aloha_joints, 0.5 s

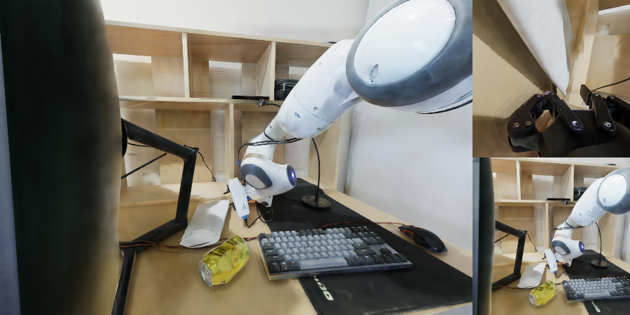R joints 21 66 1 -65 129 163 -45, 817 311 35, 69 52 -50, 45 24 86, 50. Camera 128 383 340, 97 -16 -16, -16 -99 0
[0.359, 1.159, 0.011, -1.136, 2.244, 2.850, -0.793, 0.56]

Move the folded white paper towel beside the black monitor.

[0.319, 0.854, 0.022, -1.536, 2.388, 2.748, -0.965, 0.57]
